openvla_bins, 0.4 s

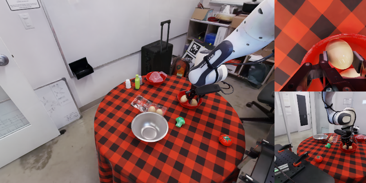R 365 67 933, 5 79 62, -99 13 -9, 46. Camera 699, -4 -78 -63

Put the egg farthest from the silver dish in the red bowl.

128 128 128 128 127 129 177
